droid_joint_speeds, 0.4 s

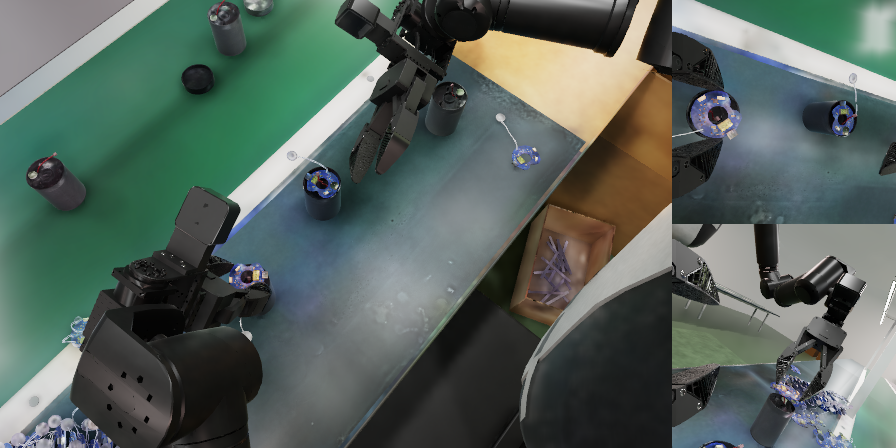R joints -38 -35 41 -75 -46 55 86, 365 -61 183, -34 94 -8, 49 11 -86, 59. L joints -17 38 -27 -119 -22 53 -80, 409 141 111, 9 -50 -86, -98 -18 0, 48. Camera 175 217 792, 26 -29 -92, -75 -66 0

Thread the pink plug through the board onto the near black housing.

[0.00, 0.00, 0.00, 0.00, 0.00, 0.00, 0.00, 0.35, 0.03, -0.02, 0.00, 0.10, 0.02, -0.11, 0.08, 0.53]
